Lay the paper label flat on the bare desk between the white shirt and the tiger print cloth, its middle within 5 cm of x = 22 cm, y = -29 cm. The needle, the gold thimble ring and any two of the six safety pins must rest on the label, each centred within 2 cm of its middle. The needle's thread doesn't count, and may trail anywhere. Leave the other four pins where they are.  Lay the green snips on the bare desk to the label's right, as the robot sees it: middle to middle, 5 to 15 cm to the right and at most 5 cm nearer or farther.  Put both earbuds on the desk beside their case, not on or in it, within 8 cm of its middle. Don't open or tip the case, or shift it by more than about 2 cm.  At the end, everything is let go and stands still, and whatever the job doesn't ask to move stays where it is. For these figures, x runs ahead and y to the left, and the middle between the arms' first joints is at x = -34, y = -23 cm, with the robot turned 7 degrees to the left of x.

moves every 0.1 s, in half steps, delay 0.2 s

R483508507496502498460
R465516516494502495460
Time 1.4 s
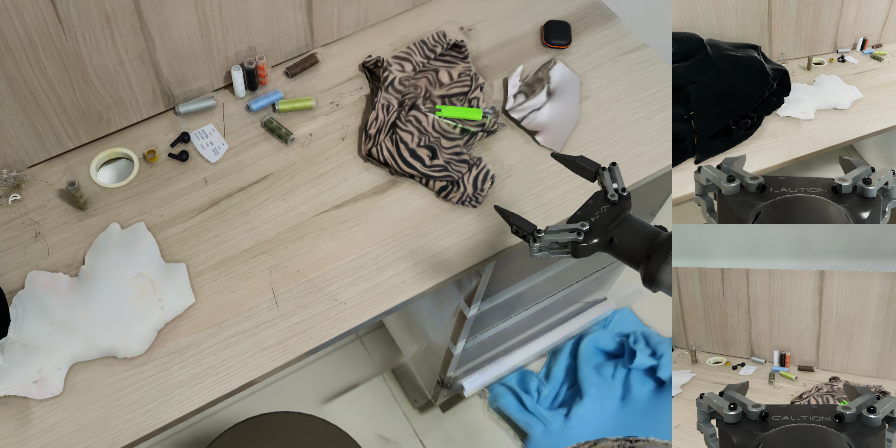C560 R550685375433525570571497570102e639696248 L401692258492558581600500509101e469650134

R444518519492500494461e530486575
R440520522492502494481e533480590
R437528520491500491493
R437528522488500492500
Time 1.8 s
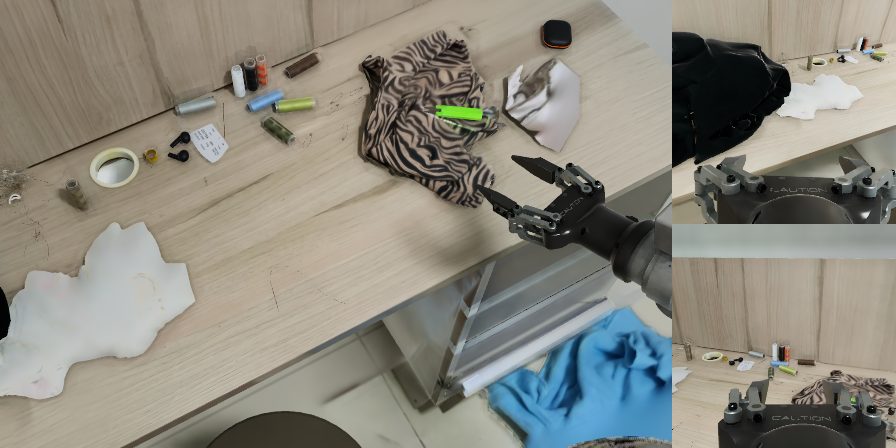C560 R543689379436531570573498568058e642696257 L401692258492558581600500509101e469650134

R438524525490502493500e506490606
R438522525490502493500e514466614
R439528523490502493500
R442528527491502491500
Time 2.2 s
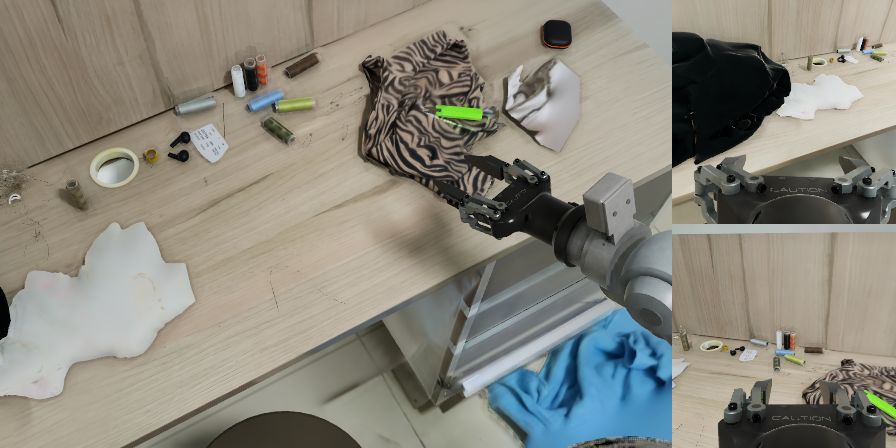C560 R531695384439540568575499567054e643695277 L401692258492558581600500509101e469650134

R440526526490502493500e484466613
R443524530491502491500e477466609
R442526527491502491500
R441524529491502491500
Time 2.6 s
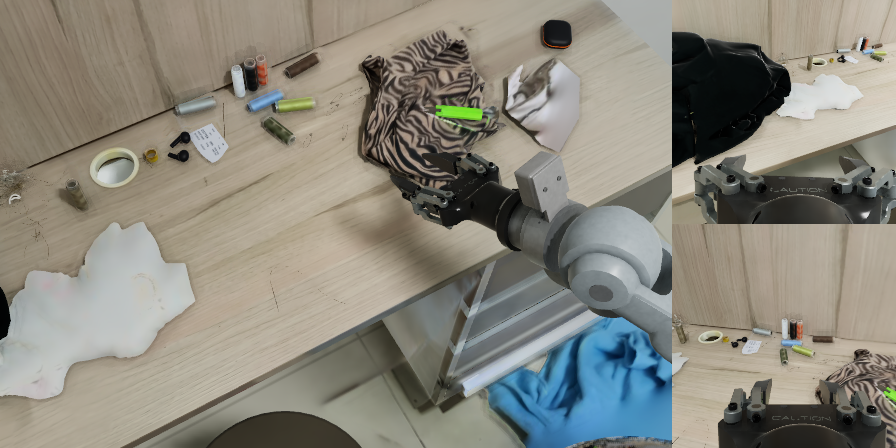C560 R518700389443548566576501565054e640690299 L401692258492558581600500509101e469650134

R439524528490502493500e449480589
R442524531490504493500e446476585
R444524532491504491500
R440524531491504491500
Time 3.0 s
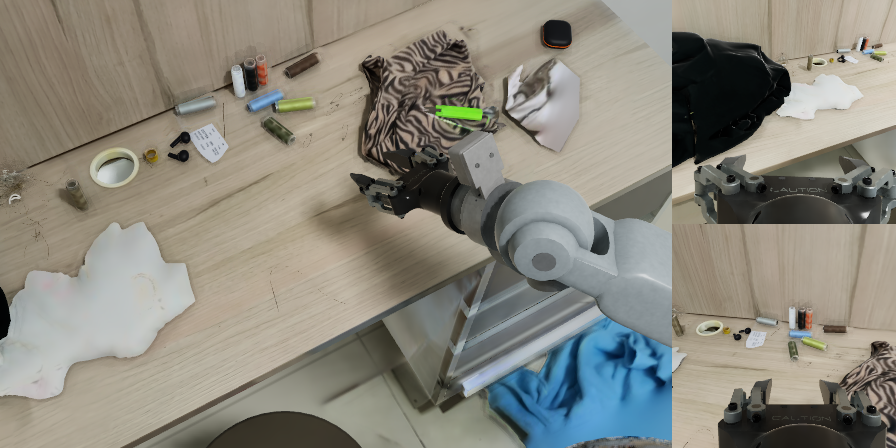C560 R506706394447557563577502564054e630687317 L401692258492558581600500509101e469650134

R441524529490504493500e435482564
R443524530490504493500e437476560
R445524533491504491500
R442526531490504493500
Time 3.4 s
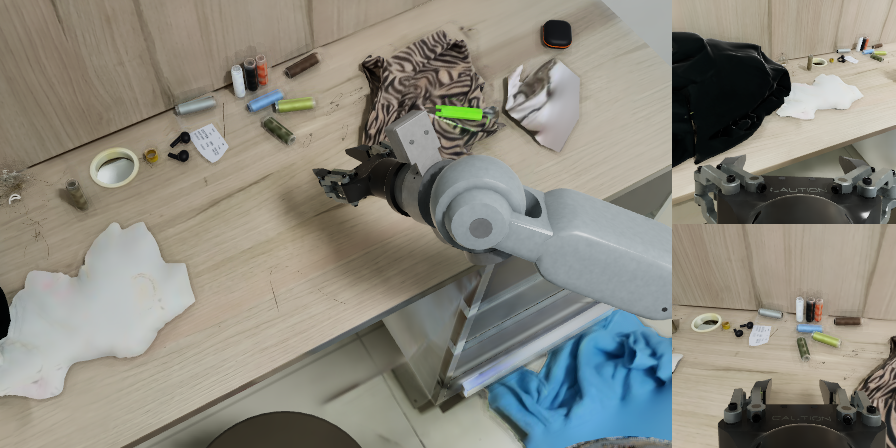C560 R494712399452564560579502561054e617685330 L401692258492558581600500509101e469650134

R443526530490504493500e430476546
R446526531491504491500e430468546
R447524534491504491500
R444528532488504492500
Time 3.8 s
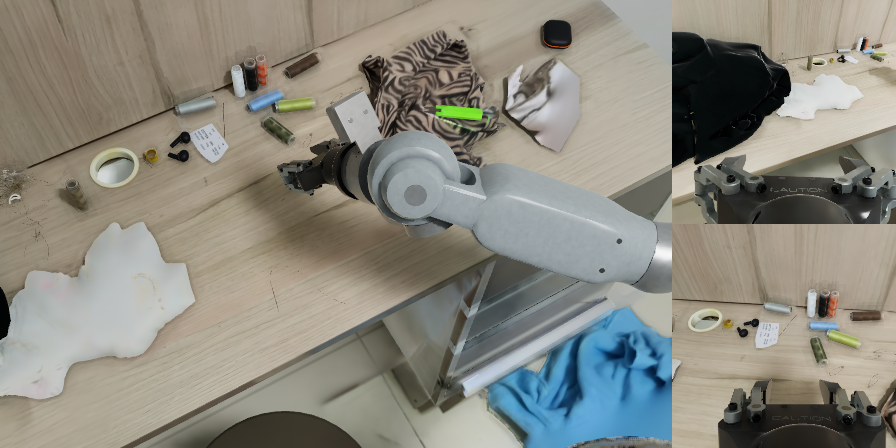C560 R482717404457571556580502560054e602682340 L401692258492558581600500509101e469650134

R446528531488504492500e423466533
R447526534491506491500e424460531
R450522533493506492500
R458520526493504492500
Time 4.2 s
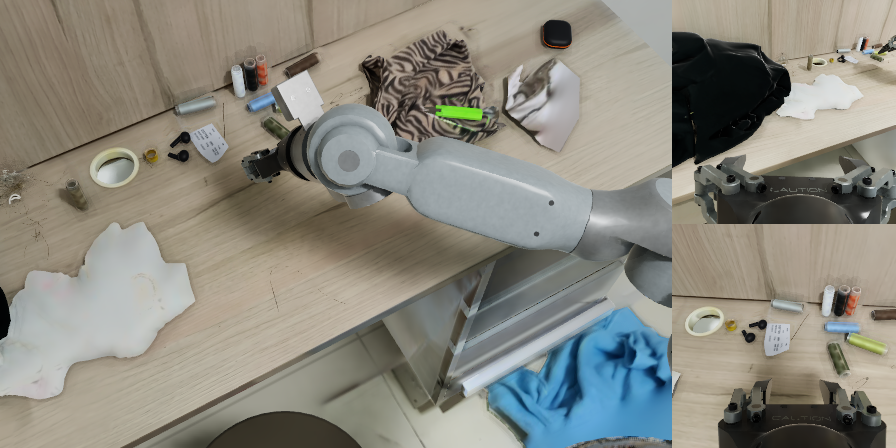C560 R470723409462578550582503558054e587677346 L401692258492558581600500509101e469650134

R471518522494504495500e452464516
R486508515e477464515
R490506515499502497500
R485508513497500496500
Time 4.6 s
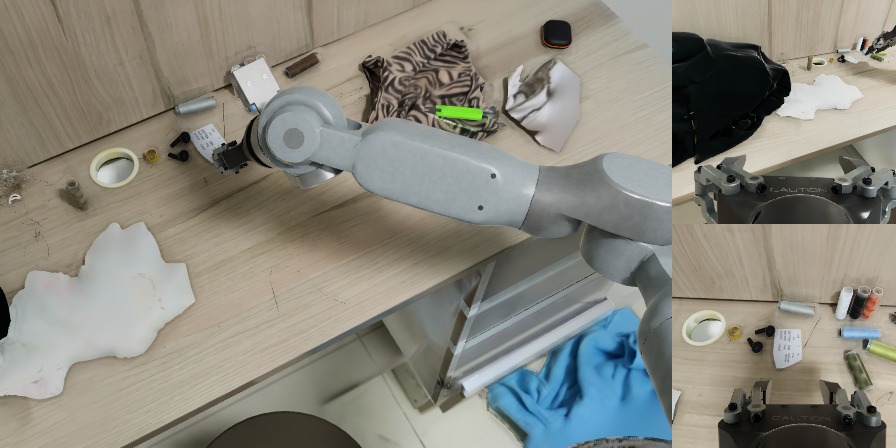C560 R462727413466581547583502556054e575671350 L401692258492558581600500509101e469650134

R482508509495500497500e472468511
R487506509e479458512
R492502516501502498500
R488506510499502497500
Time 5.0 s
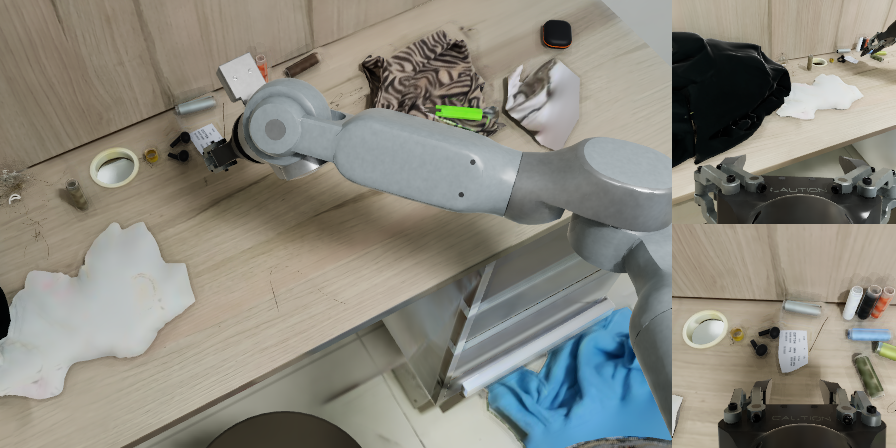C560 R458728414467583545583503555054e570666351 L401692258492558581600500509101e469650134

R486506506e475470505
R490504506499502497500e479460507
R499498511
R499498506
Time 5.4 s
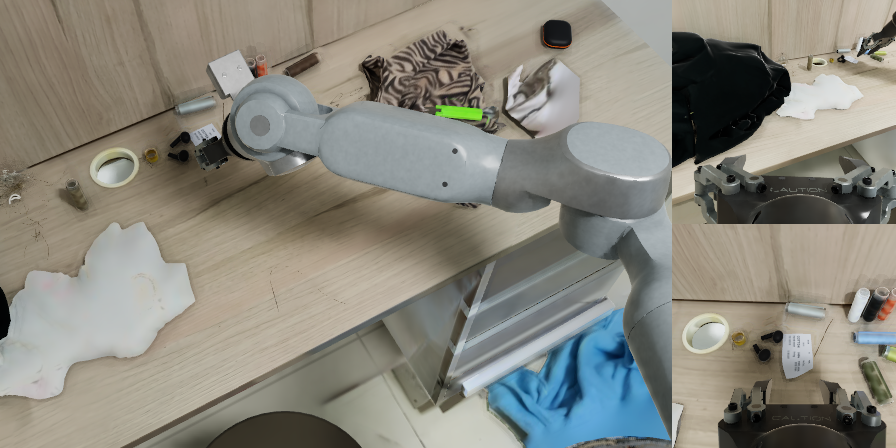C560 R456730415469584544584502555054e567661352 L401692258492558581600500509101e469650134

hold
hold
hold
hold
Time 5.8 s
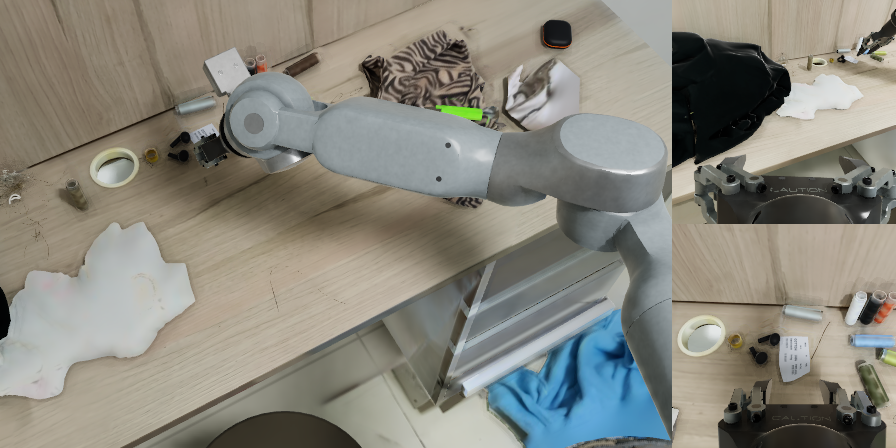C560 R456730417470584545584501554054e565659353 L401692258492558581600500509101e469650134

R496504504
R495508506
R496508507e491476504
R498510508e491470504
R497506514
R497508510500498500500
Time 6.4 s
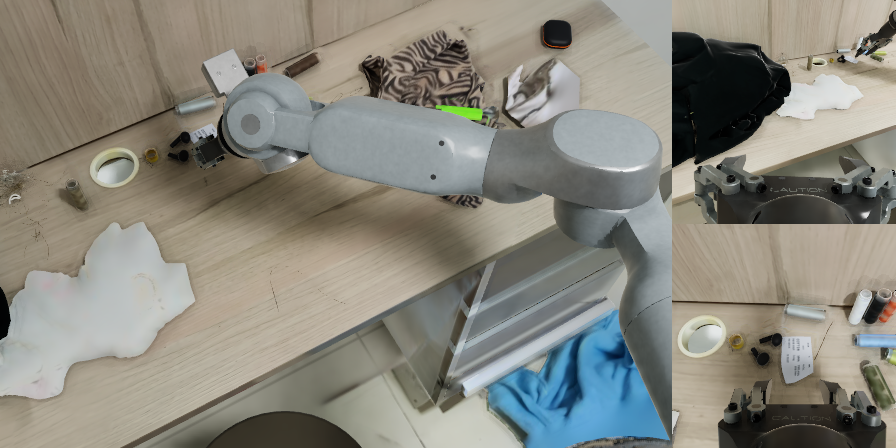C560 R455731417469584544584502554054e564657353 L401692258492558581600500509101e469650134

R498508508
R499510511e487476503
R498510508e486472502
R500506513
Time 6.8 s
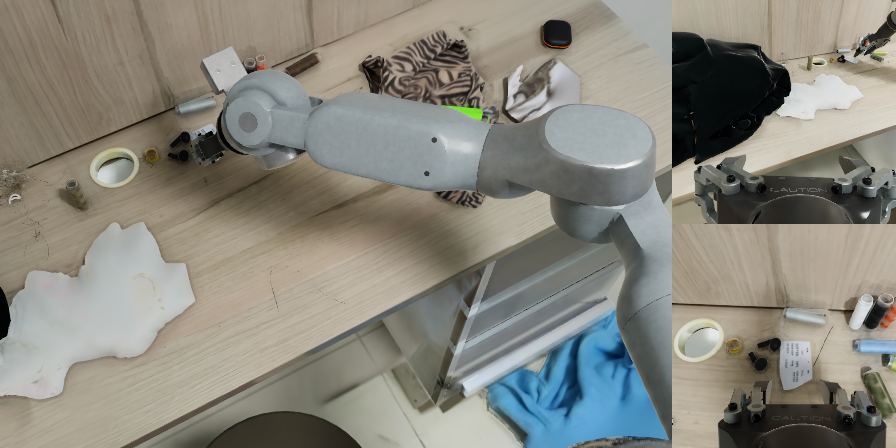C560 R454733419469584544584502555054e562655353 L401692258492558581600500509101e469650134

R499508511
R496510507
R496512507e483486498
R498514508e483482498
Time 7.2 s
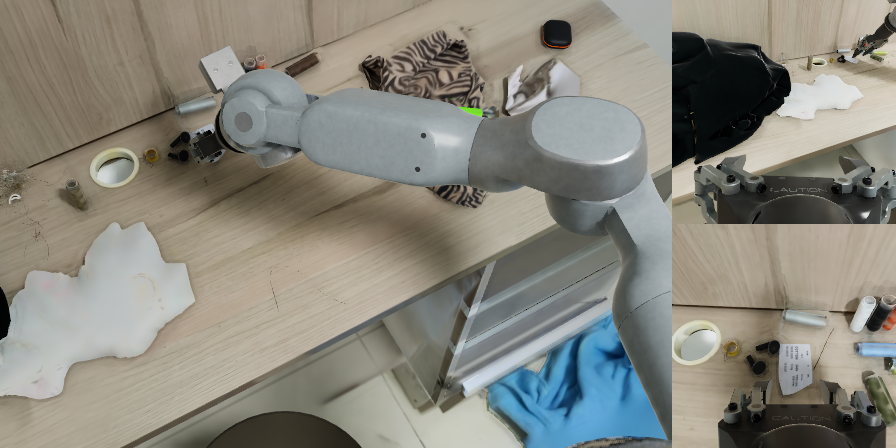C560 R453734421469584545584502555054e560652353 L401692258492558581600500509101e469650134

R499506511
R499506511
R496510509
R499512506
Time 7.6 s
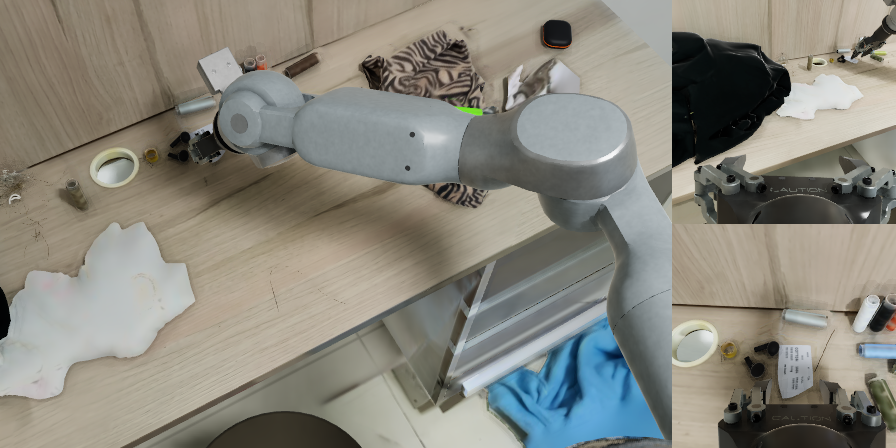C560 R452736422469584544583502555054e557650353 L401692258492558581600500509101e469650134

R501516503e487490498
R501516503e486488497
R502508505
R501506503
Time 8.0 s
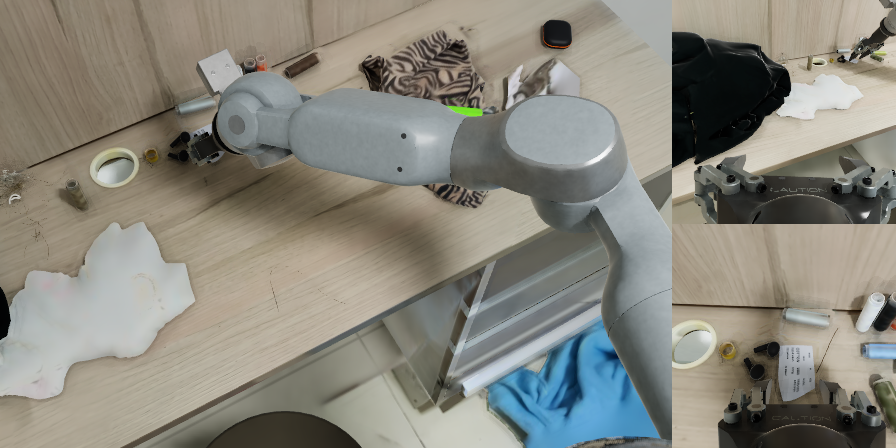C560 R451738423469584544584502555054e555649352 L401692258492558581600500509101e469650134

R500510500
R500512500
R503514499
R503514499
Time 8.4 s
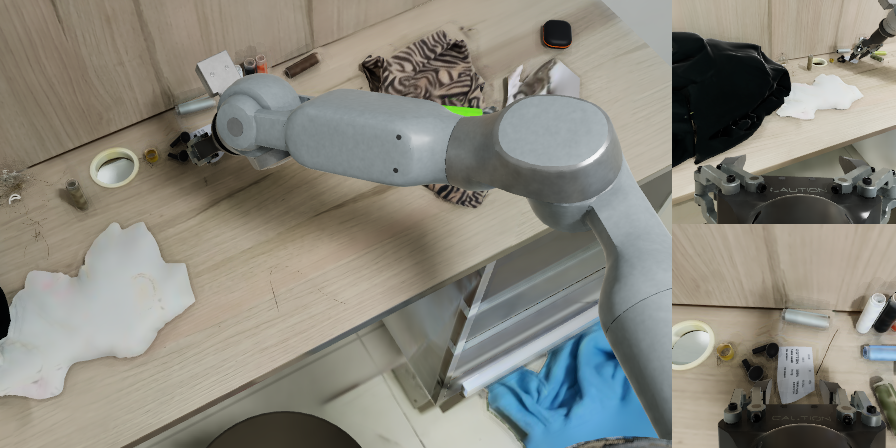C560 R451739424469584544584502555054e554649352 L401692258492558581600500509101e469650134

R501514498e492494498
R501516498e490492497
R500500500500500500500
R500500500
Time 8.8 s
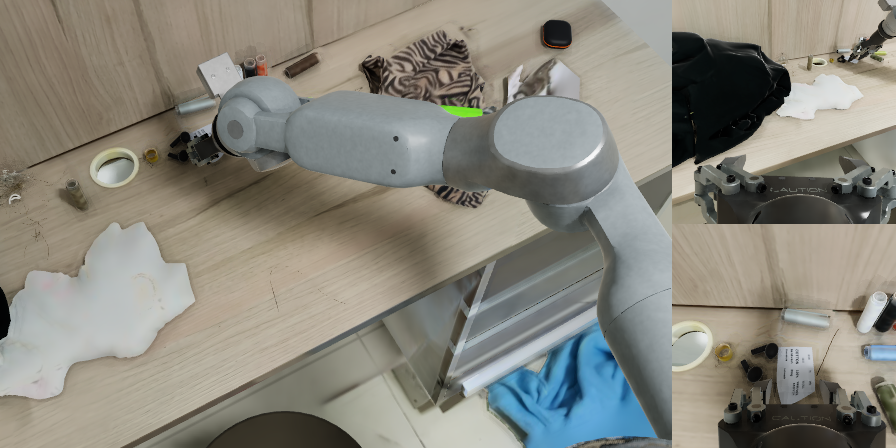C560 R451740424468584545584502555054e553649352 L401692258492558581600500509101e469650134

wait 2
R501504498
R501508498
R501506498
R501506498
R501506498
R501506498
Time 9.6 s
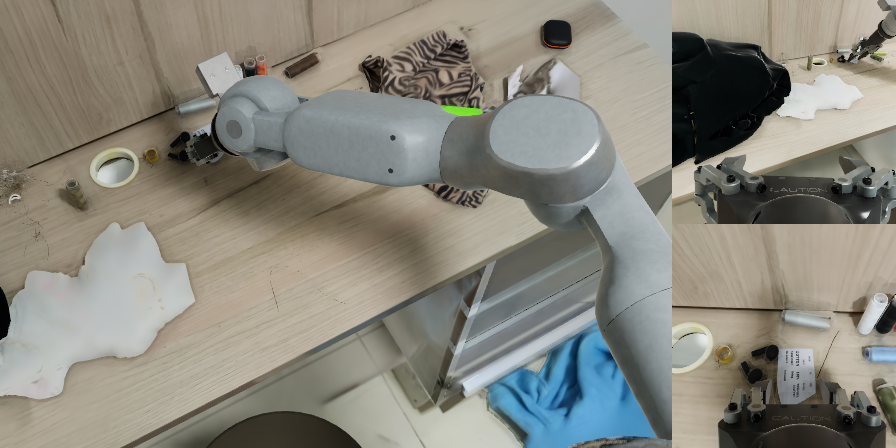C560 R450740425468583545584502555054e552648352 L401692258492558581600500509101e469650134

R501506498
R501506498
R502506496
R504506497
R504506497500500500484
R502506496500500500484
R502506496498500499489
R499506493
R499506493
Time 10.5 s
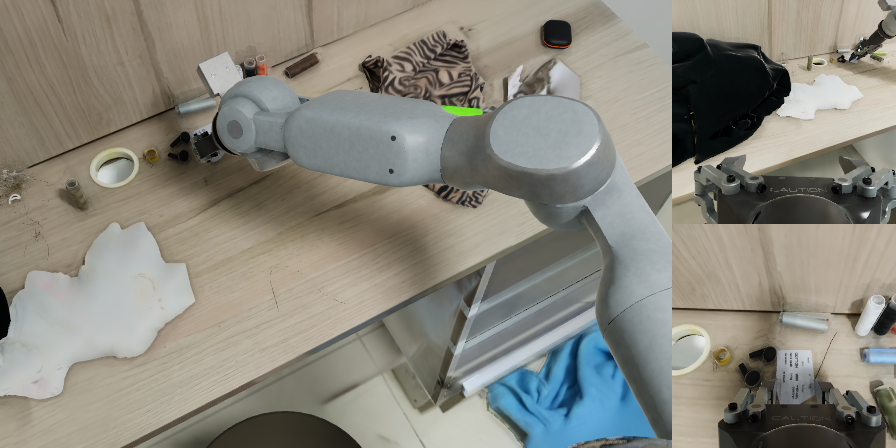C560 R451740425468583546584502554042e552648352 L401692258492558581600500509101e469650134

R499506493
R499506493498498499507
R499506493
R499506493
R499506493
R499506493
R499506493
R499506493
R499506493
R503488490
R504468488
R515454479500496500500
R523450471502494501500
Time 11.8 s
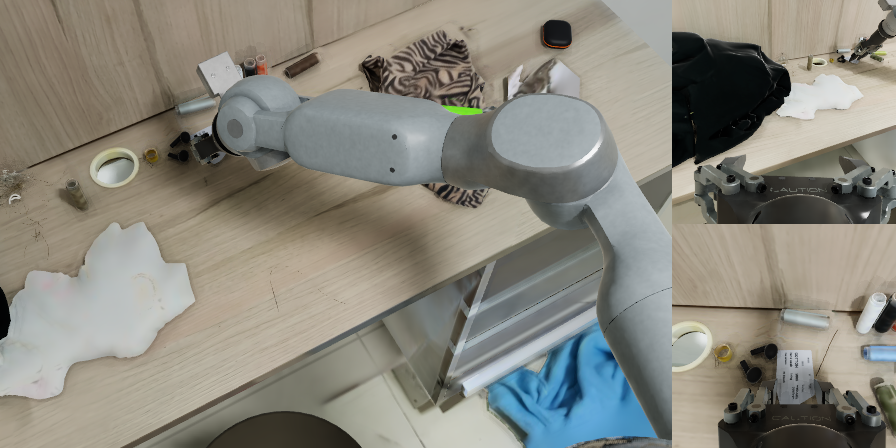C560 R451739424469584545584502555042e554647352 L401692258492558581600500509101e469650134

R534468459502492501500
R535480448502490501500
R540490446500490500500
R539492448500490500500
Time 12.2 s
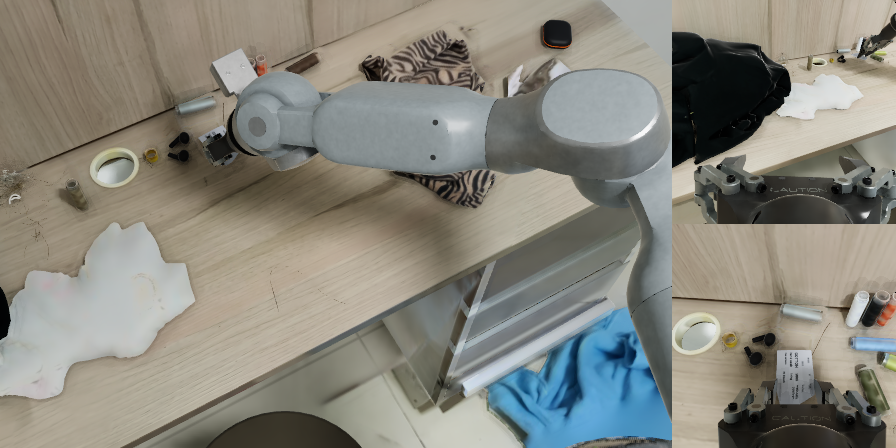C560 R457733418467584544582501558042e564642355 L401692258492558581600500509101e469650134

R541492449502492501500
R541494449502492501500
R540494446500492500500
R541492449500492500500
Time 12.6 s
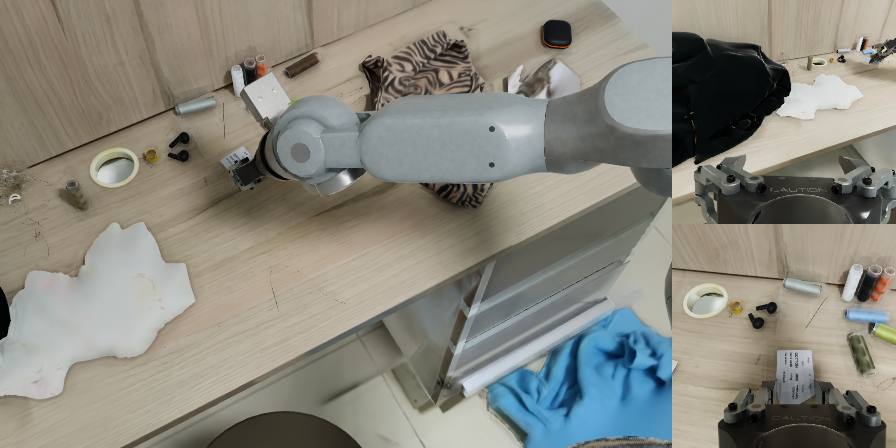C560 R466732407465584542578501563042e577639356 L401692258492558581600500509101e469650134

R540492451502492501500
R540494451503494499500
R542494447501492498500
R539492448502492501500
